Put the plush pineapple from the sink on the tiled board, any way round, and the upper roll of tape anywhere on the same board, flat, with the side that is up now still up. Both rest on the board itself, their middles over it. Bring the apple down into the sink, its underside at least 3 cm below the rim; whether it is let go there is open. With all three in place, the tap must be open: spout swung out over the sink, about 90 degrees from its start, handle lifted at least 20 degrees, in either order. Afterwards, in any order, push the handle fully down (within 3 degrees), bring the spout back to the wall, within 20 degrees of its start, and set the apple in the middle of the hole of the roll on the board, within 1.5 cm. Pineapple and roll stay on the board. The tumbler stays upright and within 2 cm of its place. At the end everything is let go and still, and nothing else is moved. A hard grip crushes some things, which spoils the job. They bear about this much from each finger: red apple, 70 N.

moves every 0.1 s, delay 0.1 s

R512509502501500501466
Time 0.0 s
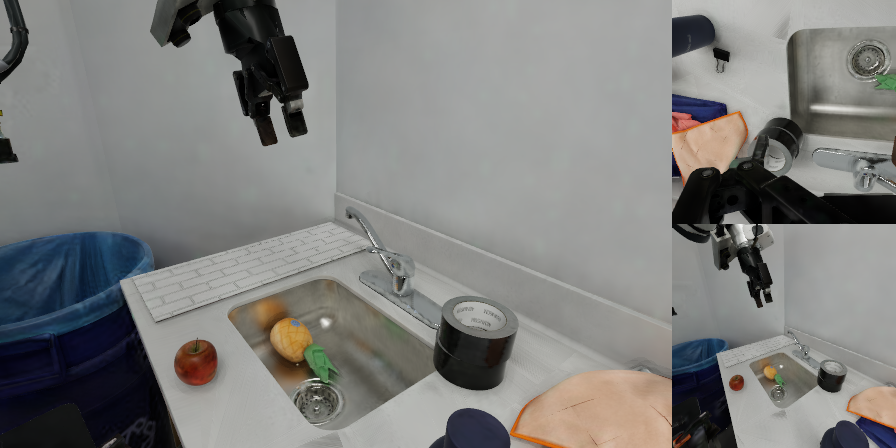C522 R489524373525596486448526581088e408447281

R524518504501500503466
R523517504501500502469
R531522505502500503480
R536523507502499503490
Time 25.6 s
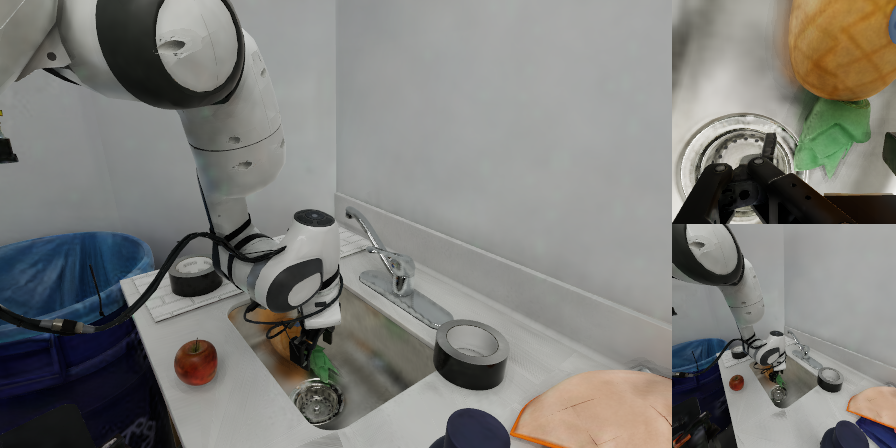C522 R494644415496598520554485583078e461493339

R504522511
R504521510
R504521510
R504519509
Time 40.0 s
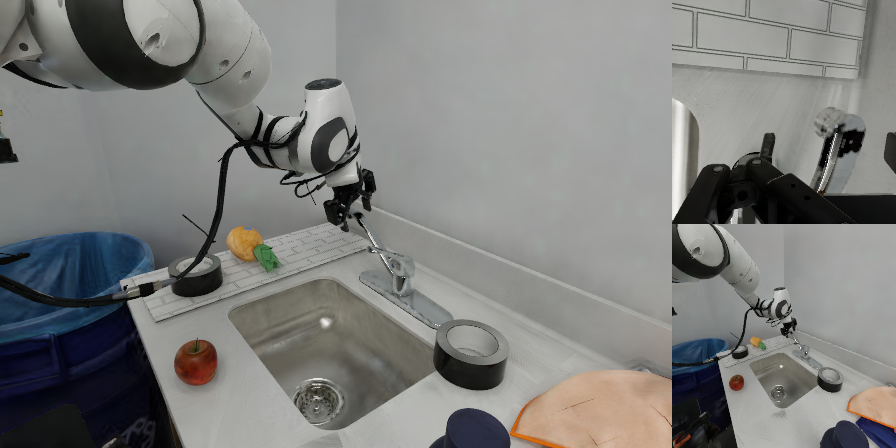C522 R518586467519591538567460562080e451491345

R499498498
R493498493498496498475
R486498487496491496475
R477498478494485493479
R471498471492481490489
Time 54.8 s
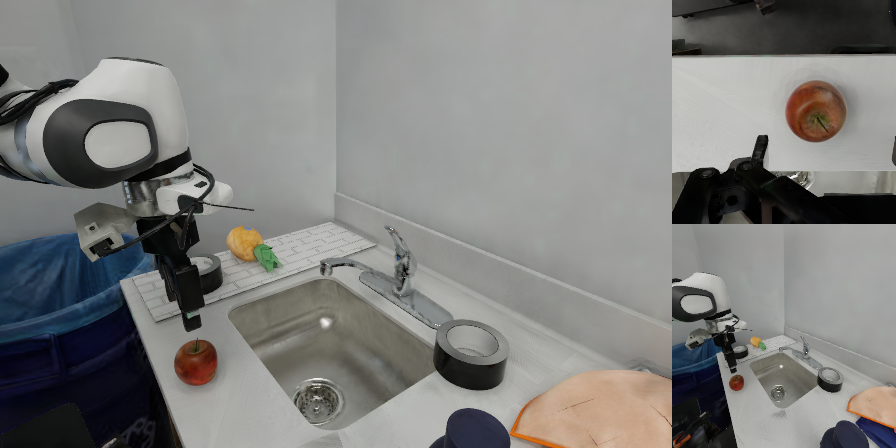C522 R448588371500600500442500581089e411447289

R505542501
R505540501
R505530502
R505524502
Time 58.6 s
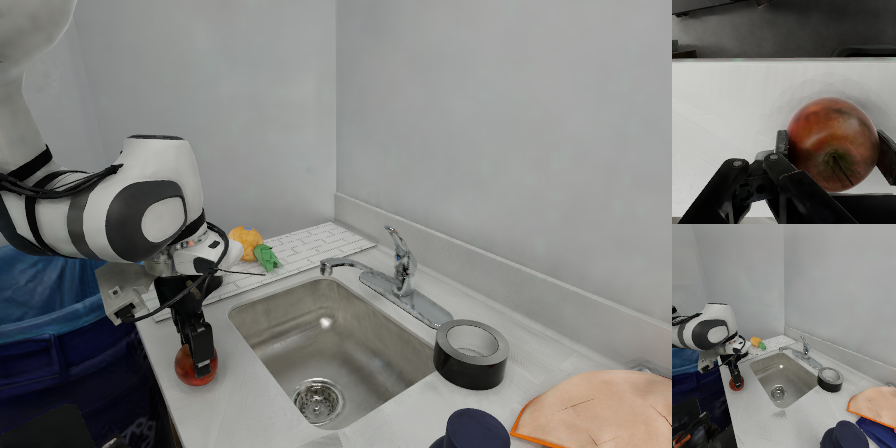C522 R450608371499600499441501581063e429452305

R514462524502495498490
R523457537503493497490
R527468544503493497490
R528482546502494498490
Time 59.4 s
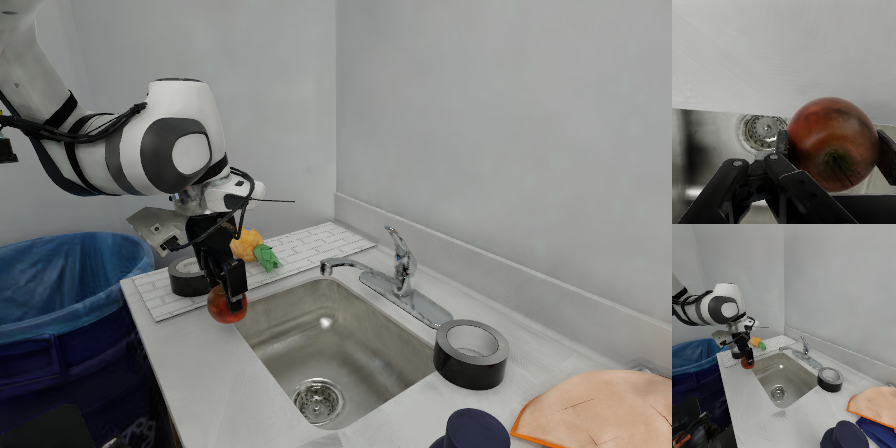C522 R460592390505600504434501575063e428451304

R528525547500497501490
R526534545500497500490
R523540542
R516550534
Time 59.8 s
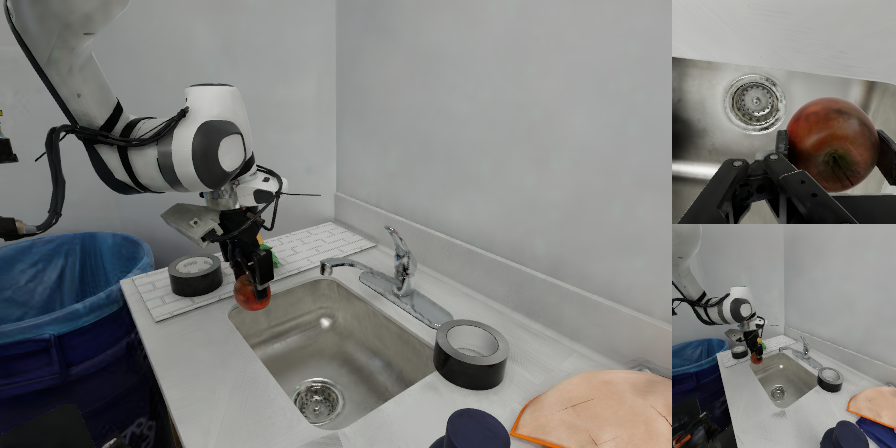C522 R468595401506600505432501573063e437456312

R511555528
R508556522501499501490
R505549519
R504543515
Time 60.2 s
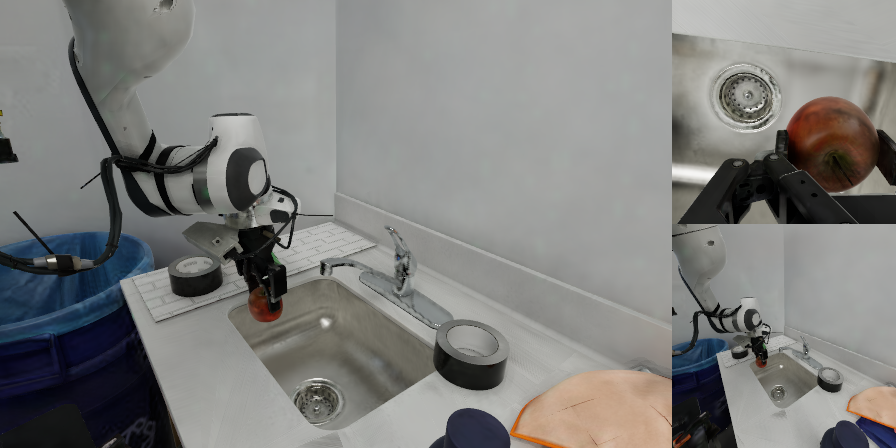C522 R471607407505600503431501572063e445463321

R504537513
R503532512
R503529510
R502526509
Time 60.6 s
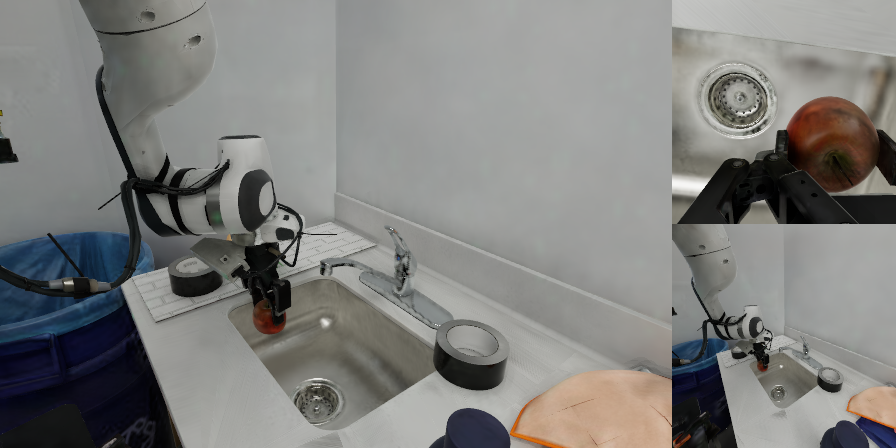C522 R472614409505600504431501572063e449468326

R502525508
R502524507
R501524507
R501524506
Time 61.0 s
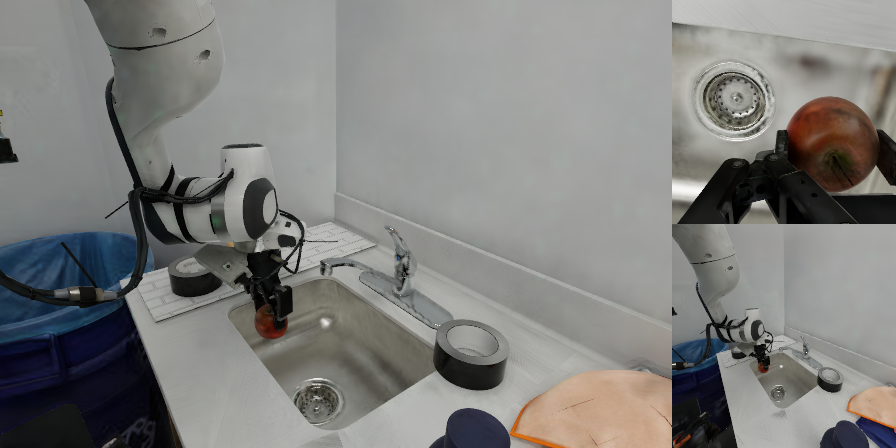C522 R472618410505600504431501572063e450471328

R501521506
R501518505
R501516505
R500514504
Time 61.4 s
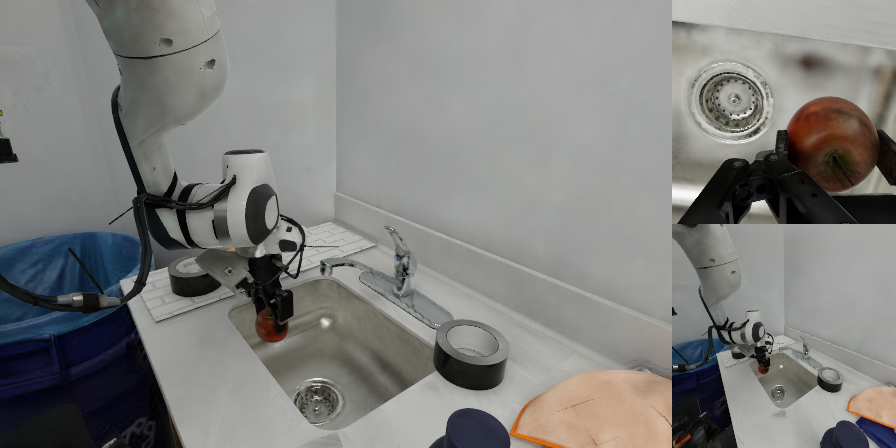C522 R473620411505600504431500572063e450472330

R500514504
R500514504
R500513503
R500509502
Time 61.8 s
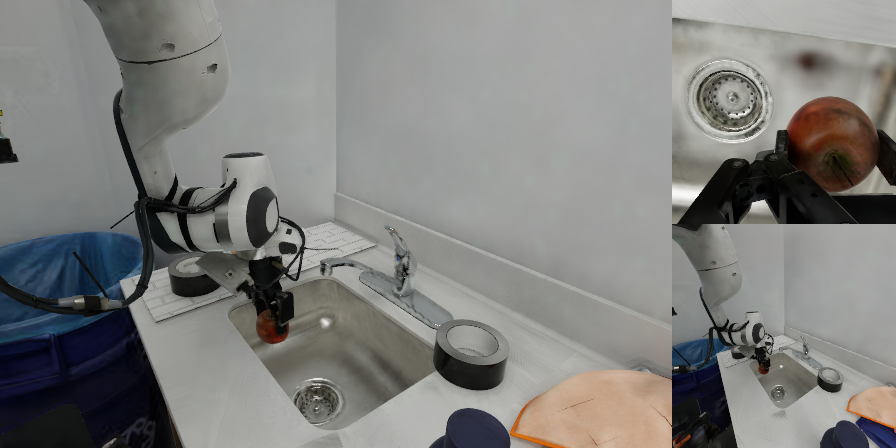C522 R473621411505600505431500572063e451473331

R500505502
hold
R501498500
R500497499
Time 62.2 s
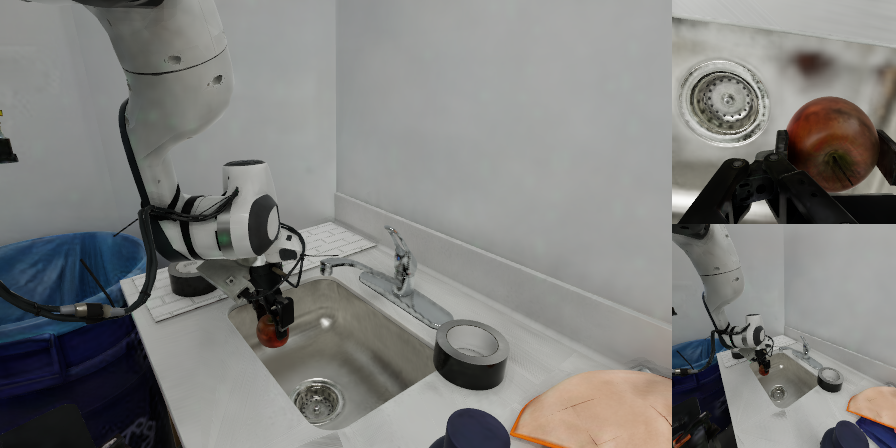C522 R473624412505600505431500572063e451475332

R500497498
R500497498
R500497498
R500497498
R500498498
R500498498
R500498498
R497482498
R494466497
R487446497498500501490
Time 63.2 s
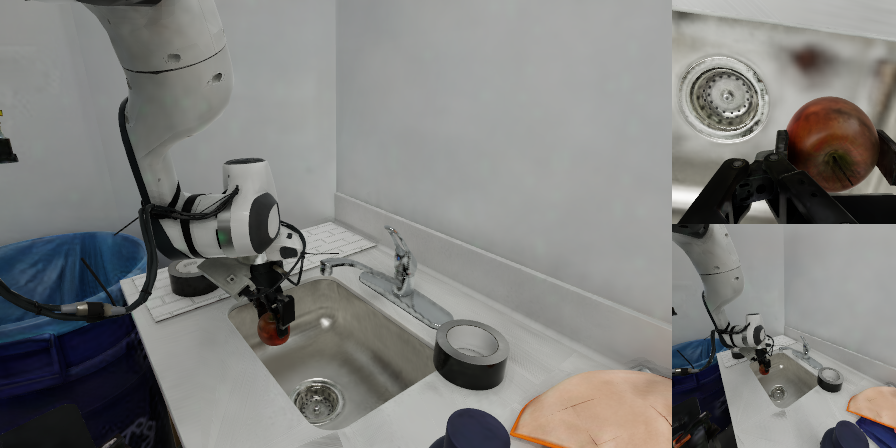C522 R473622413506600506430500572063e450474331

R480430494497501502490
R468427500496501503490
R458430505496500504490
R453447509497499504490
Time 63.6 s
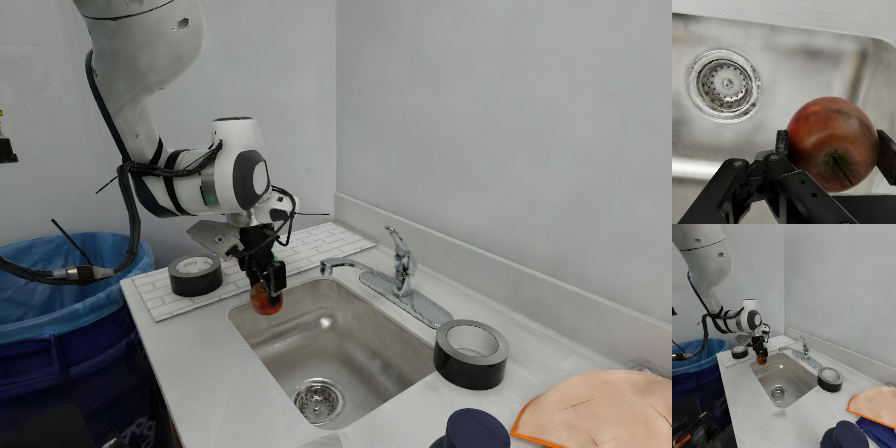C522 R468604416506600505432501573063e445466325

R453463512497499504490
R456475515497499504490
R467486512497500504490
R468487517497501504490
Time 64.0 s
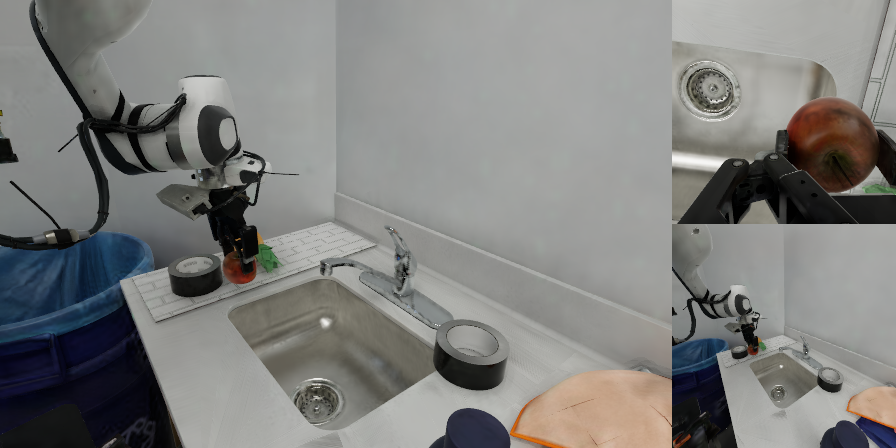C522 R456591420506600503431501572063e437460320

R467485520498502505490
R462482524498502505490
R467485521498501505490
R464489523497501505490
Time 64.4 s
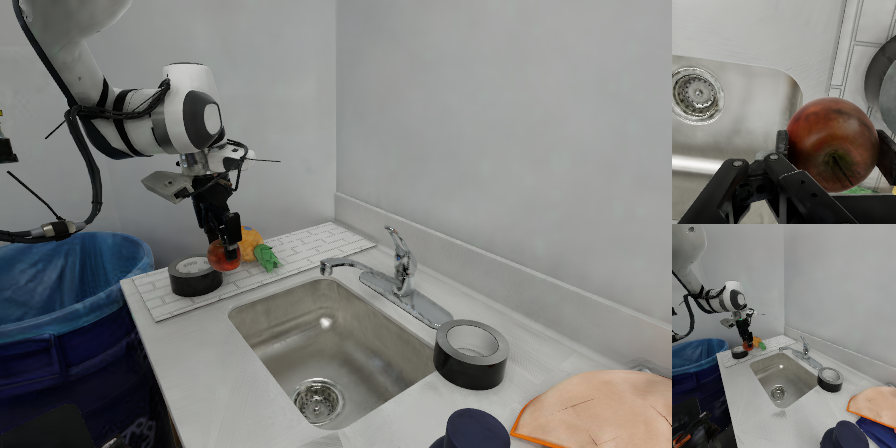C522 R447587425505600503431501572063e435460321

R463493525497501505490
R461496528497502505490
R464499527497502505490
R469505525497501505490
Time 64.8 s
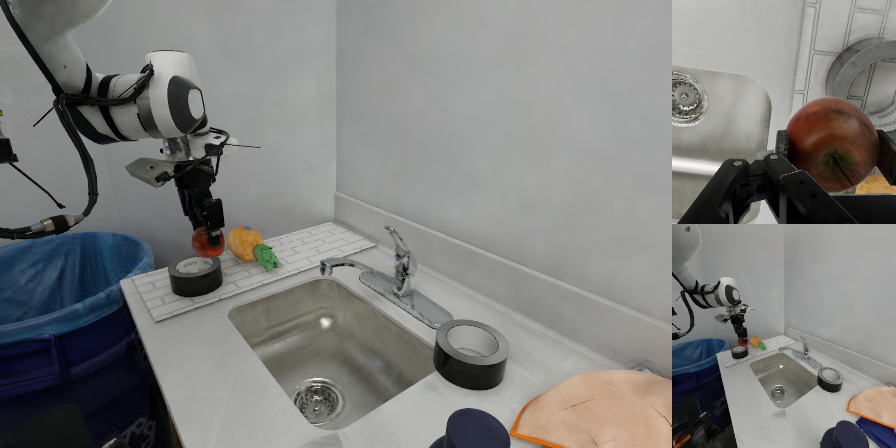C522 R438582430505600502431502572063e433461323

R475509522497501505490
R479512520498501505490
R483512518498501504490
R485511516498501504490
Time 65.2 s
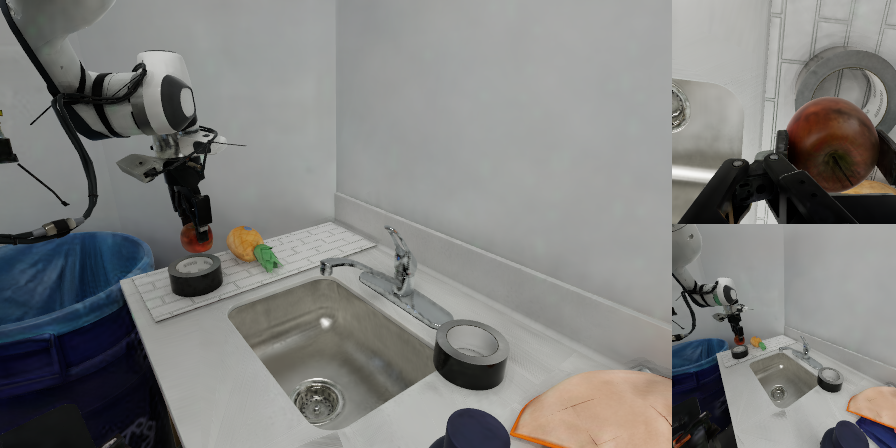C522 R431583435503600501432501573063e432463327

R487509514497500503490
R488508513497500503490
R489508512498500502490
R489508512498500502490
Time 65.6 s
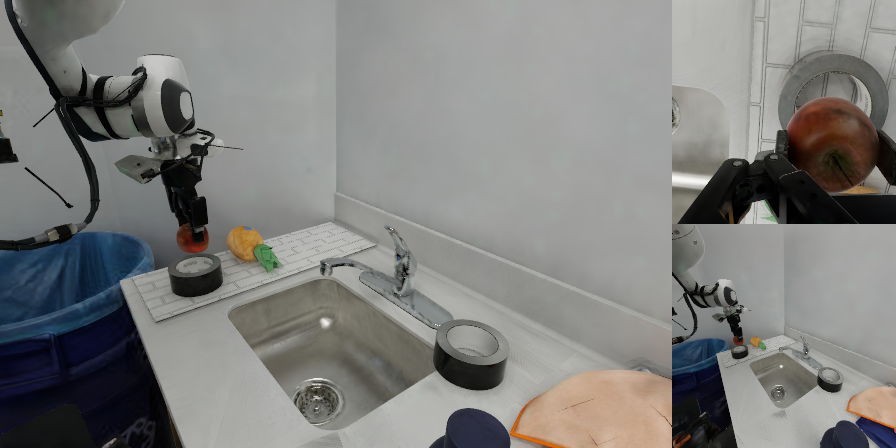C522 R428584438501600501432500573063e432465330

R491508510498500502490
R493507509498500502490
R496507507
R497506506
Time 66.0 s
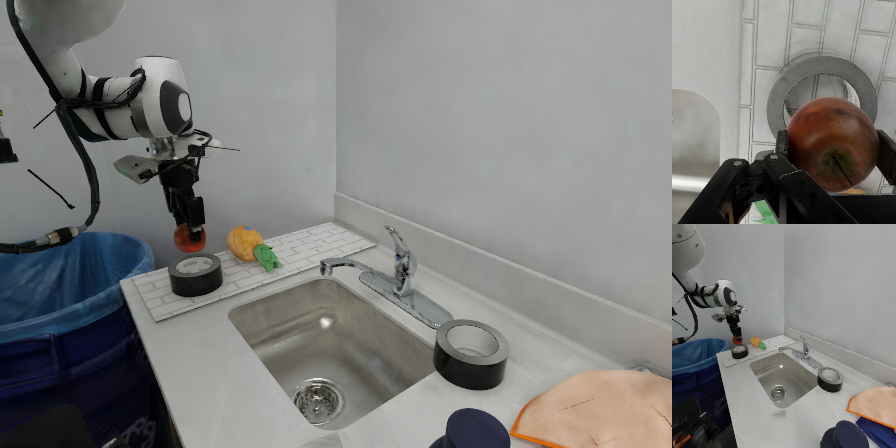C522 R426584440501600501432500573063e432466331

R497506505
R497506504
R497505504
R498504503
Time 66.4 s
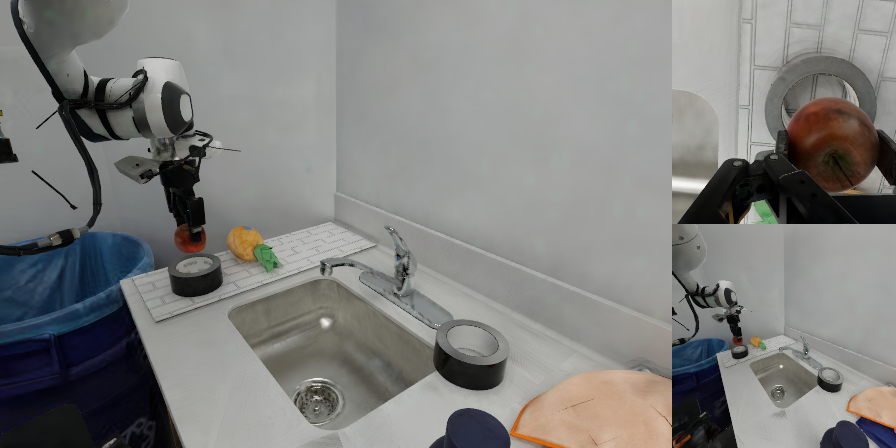C522 R426585440500600500432500573063e433467332

R498502502
hold
hold
hold
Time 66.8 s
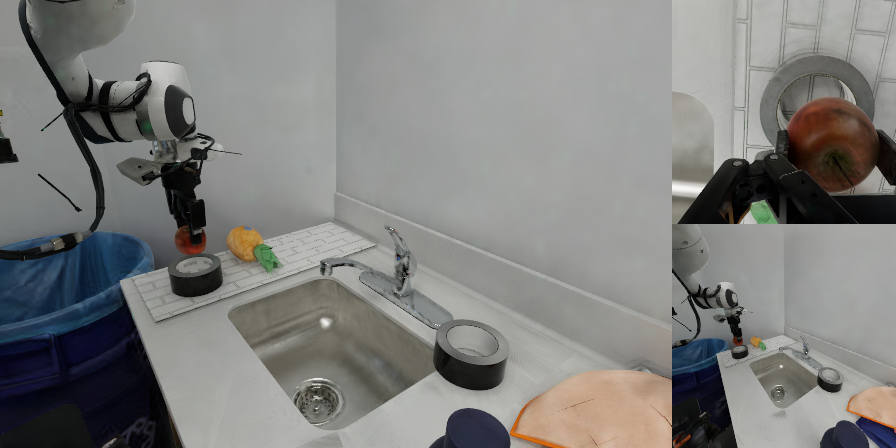C522 R426586441499600499432500573063e433468334

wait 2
R501499498
R501499498
R501499498
R501499498
R501499498
R501509498
R502519498
R502527498
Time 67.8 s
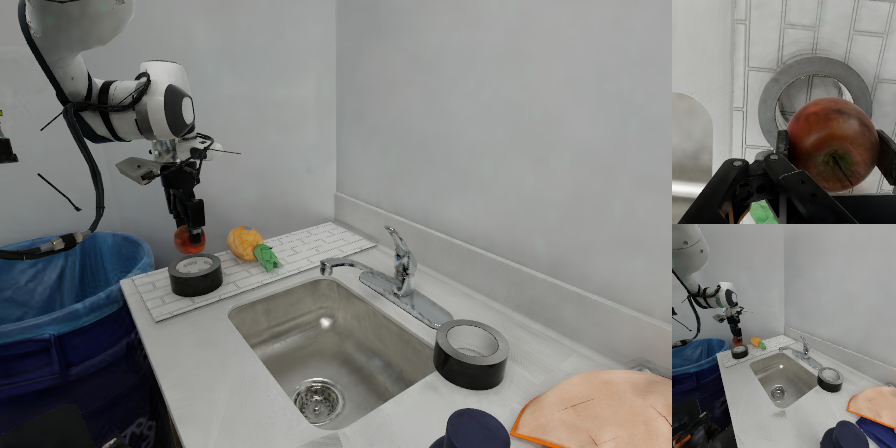C522 R425587441499600499432500573063e433469334

R502532499
R501532502
R500525504
R500521504
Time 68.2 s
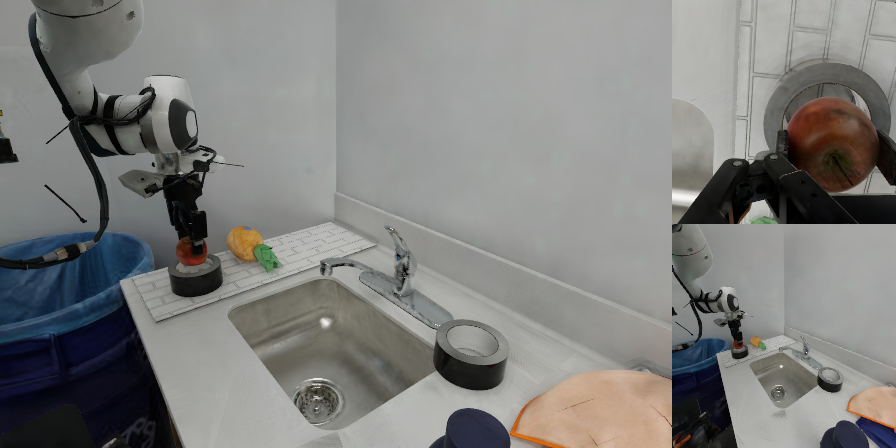C522 R426593440499600497431502573063e434471336

R499517505
R499516505
R499516504
R499516504
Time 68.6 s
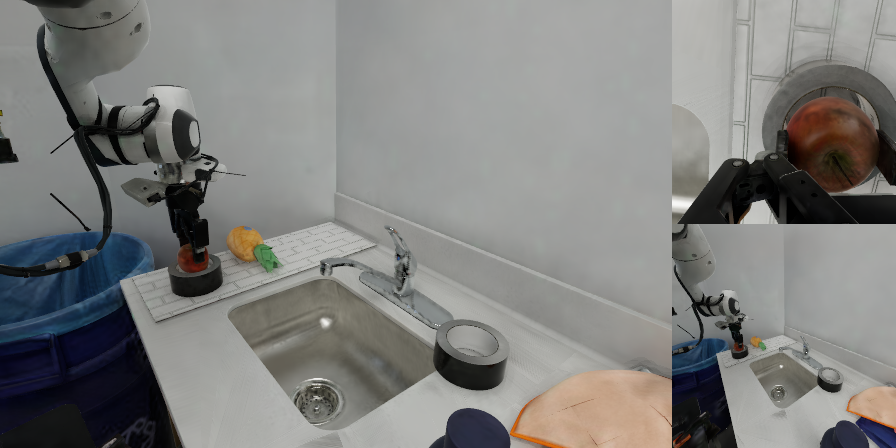C522 R426597440499600497431502573063e435472337

R499516504
R500516504
R499513504
R499510504
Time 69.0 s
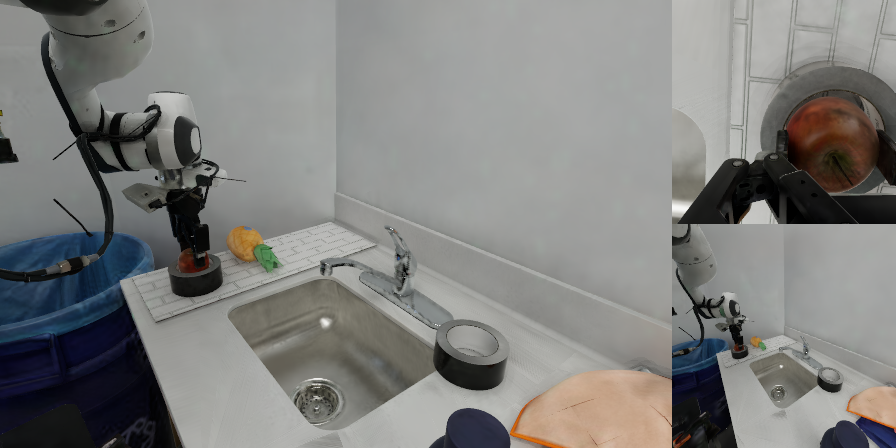C522 R426600440499600497431501573063e436473338

R499508504
R500506504
R500506504
R499506503
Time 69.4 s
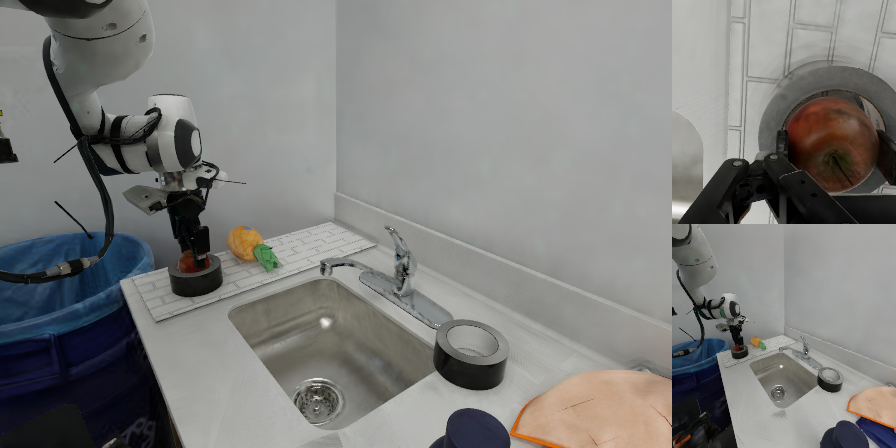C522 R426601440499600498431501573063e436474339

R499505501
R499503500
hold
hold
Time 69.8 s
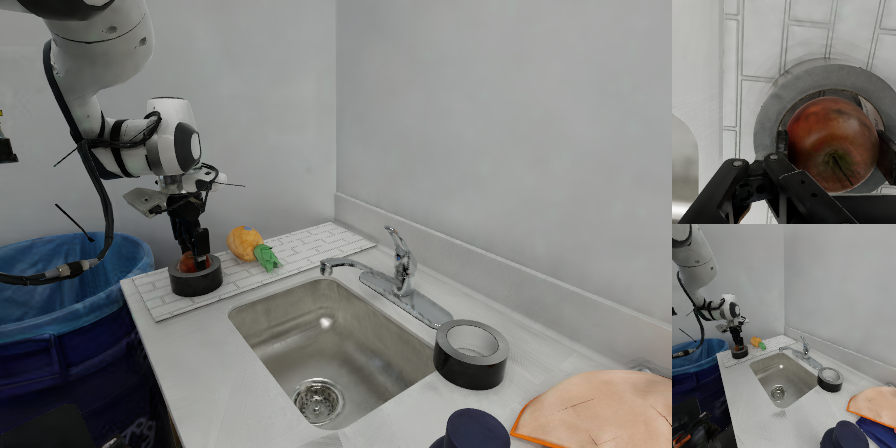C522 R426602441500600499432500573063e435474339

hold
R500501499500500500514
R500501499500500500511
R500501499500500500511
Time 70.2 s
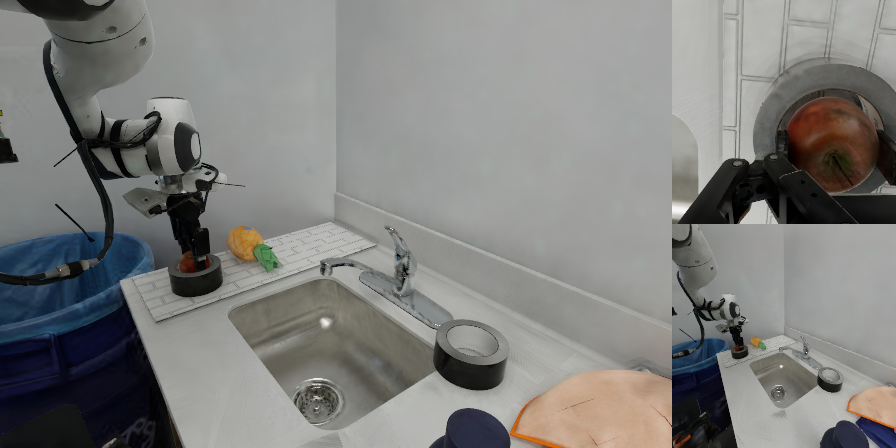C522 R426602441500600499432500573066e435474339

hold
R501484500
R501469500
R512451498
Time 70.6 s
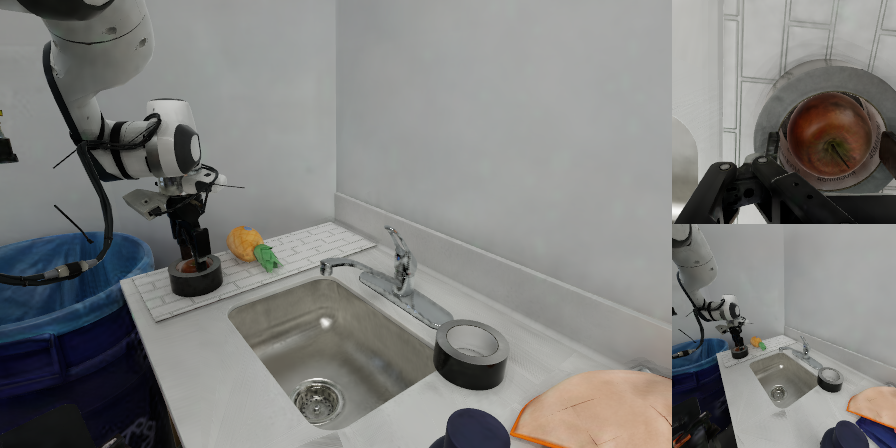C522 R426602441500600500432500573074e435474339

R522436495500501499500
R533439490500501499500
R539449487500501499500
R541462483499500499500
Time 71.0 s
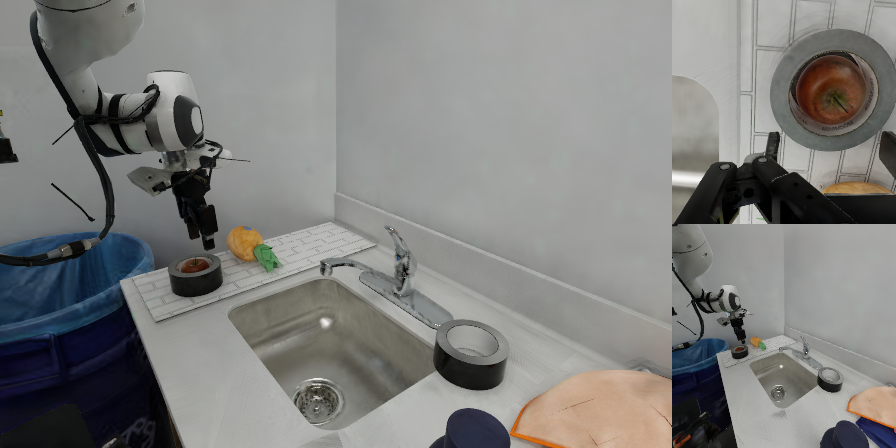C522 R432590442503600502433500574074e434469334

R527478483
R527482483498499501500
R529482483499499501500
R536478483500500500500
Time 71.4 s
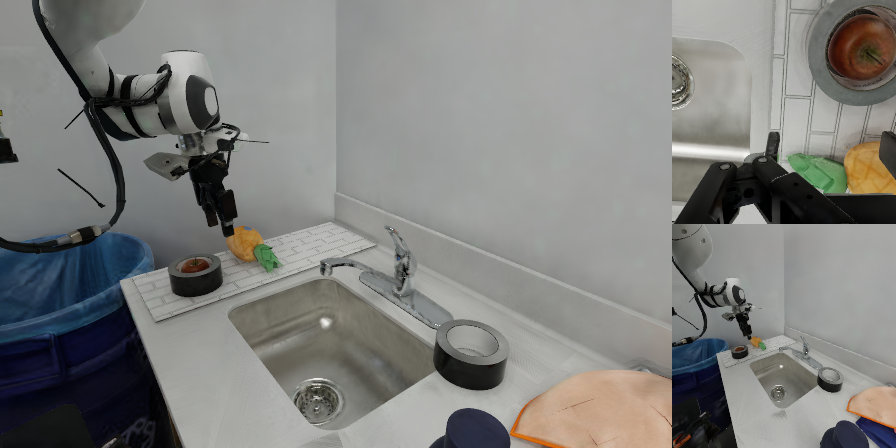C522 R444582441506600504434501575074e435465329

R527480484
R529479485500500500500
R530478485500499500500
R535477485501499500500
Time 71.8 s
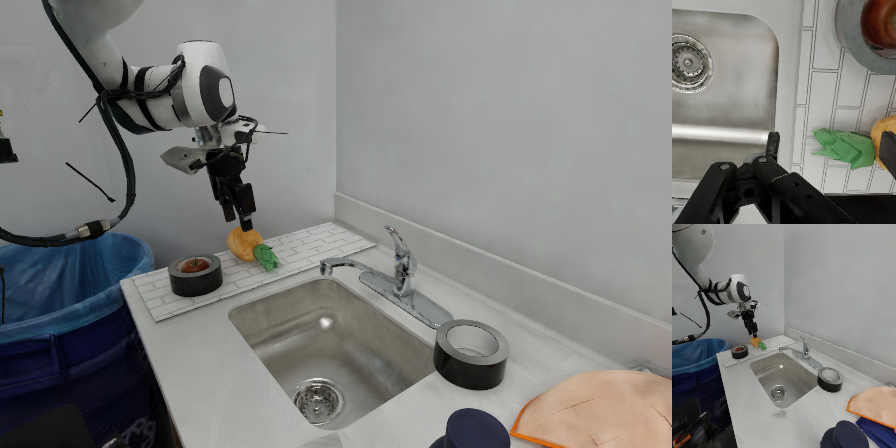C522 R455578439509599505436502576074e437463326

R526481486
R528480486501499501500
R530480486501499500500
R535477486502500500500
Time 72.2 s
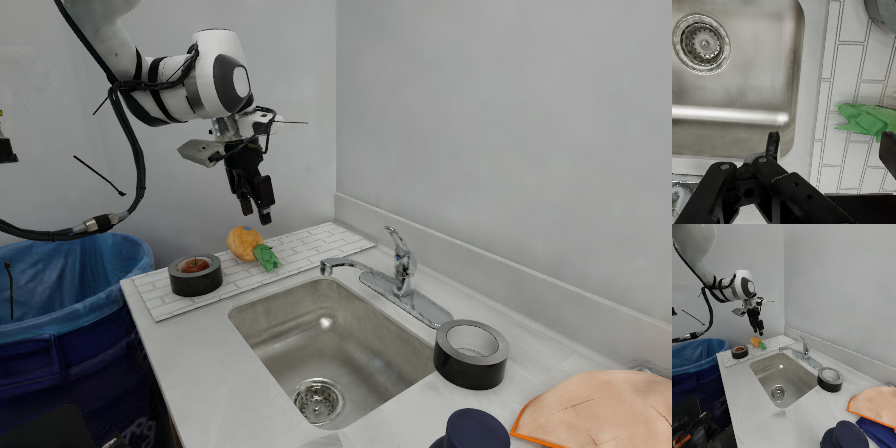C522 R465573436511599507436502577074e438462323

R526481488
R528481489502499500500
R530481489502499500500
R535479489502499500500
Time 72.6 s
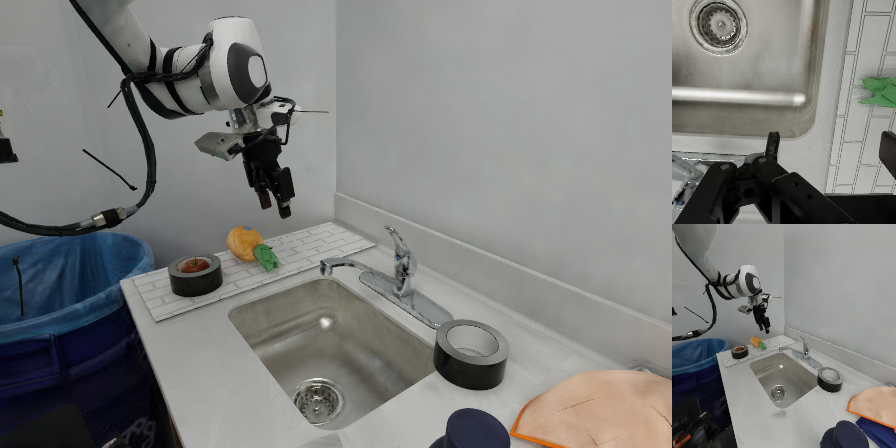C522 R476569434514599508437502578074e439461321

R527483491
R529483491502499500500
R532483493502499500500
R538482493503499500500
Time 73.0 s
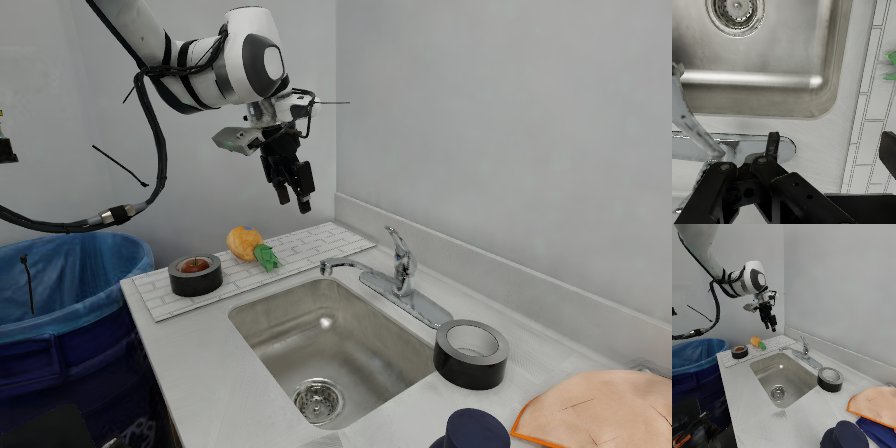C522 R486566432517598510438503579074e440460318

R530484495
R532486495502499500500
R534487495502499500500
R540487495503499500500
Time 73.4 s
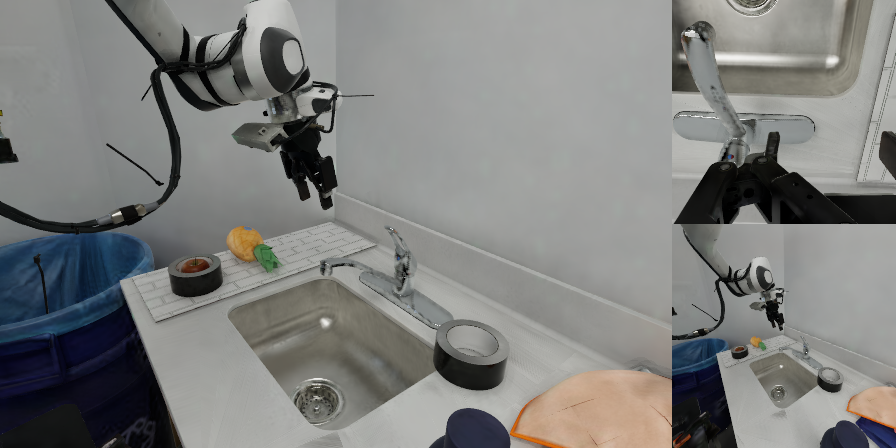C522 R497563429519597512439502580074e441460317

R531489497
R534492497502499500500
R536495498502499500500
R542496498503499500500
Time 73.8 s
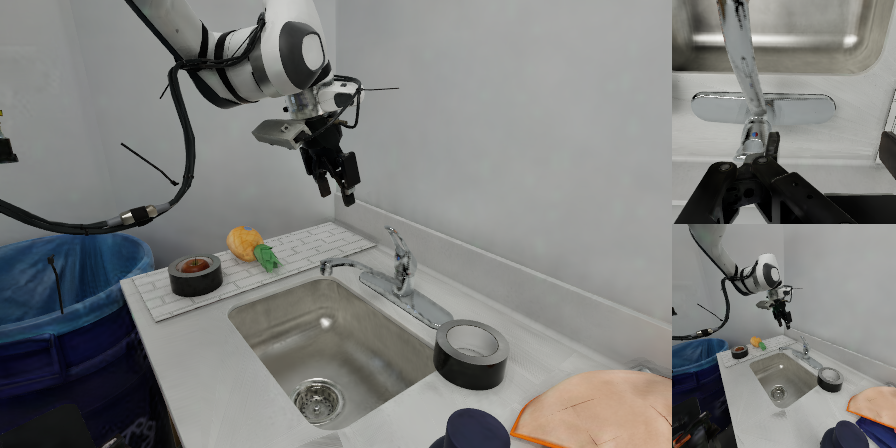C522 R507560427522597513441502580074e443460316

R533498500
R537500500502499500500
R539501501502499500500
R545501501503499499500
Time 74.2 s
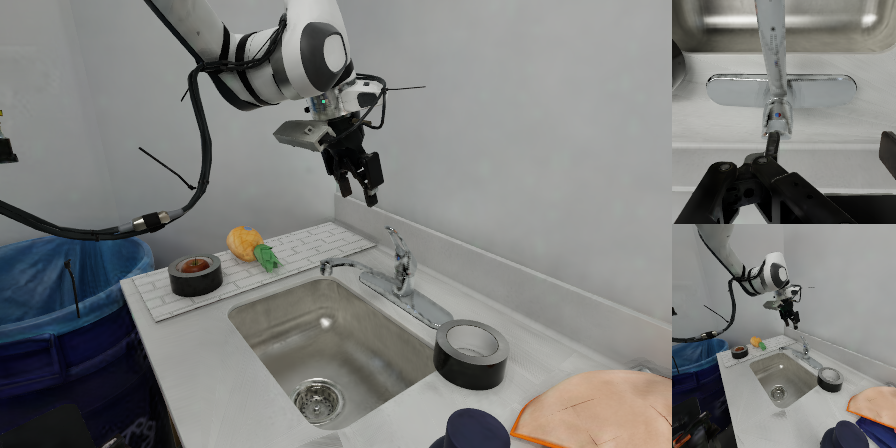C522 R518560424524596515442502581074e446461316

R547507503503498499500
R543512504
R537515506501498500500
R526512508
